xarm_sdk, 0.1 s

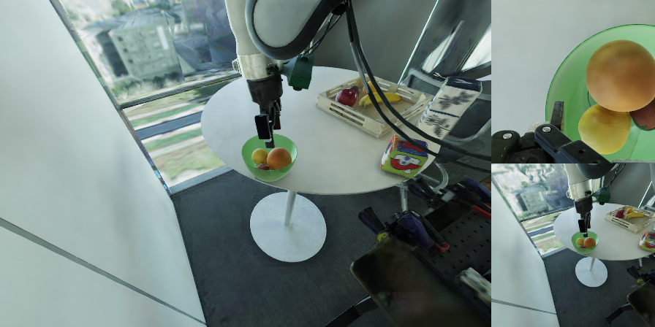R 505 311 117, -14 -11 -98, -72 69 3, 81. Camera 153 539 448, 65 -26 -71, -44 -90 -8
arm.set_servo_cartesian([505.3, 311.1, 116.8, 178.3, -10.2, -133.6])
arm.set_gripper_position(779)

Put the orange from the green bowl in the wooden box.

arm.set_servo_cartesian([502.8, 318.4, 111.7, 179.4, -11.3, -129.7])
arm.set_gripper_position(772)
